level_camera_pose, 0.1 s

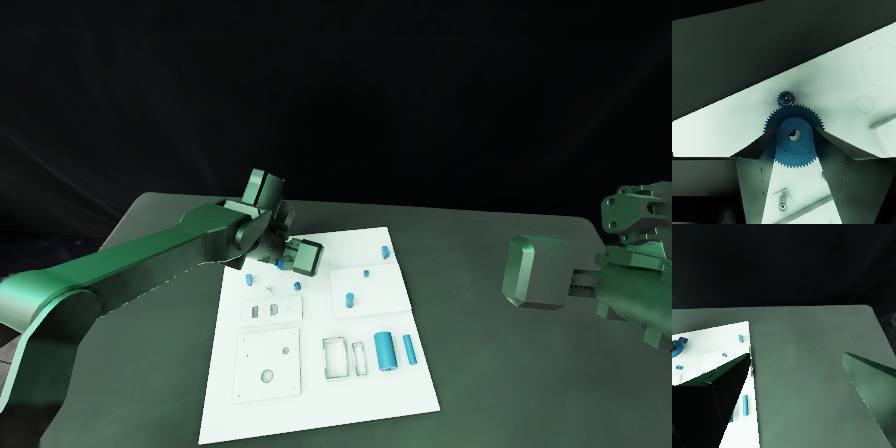R 253 275 173, 6 65 75, 99 2 -10, 86. L -112 503 332, 15 89 44, 95 0 -32, 29. Camera 558, -1 78 63, 100 1 0
R563569293506565575599502490086 L472626333515589544595500468029

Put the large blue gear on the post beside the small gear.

L472626333514589544595501468021
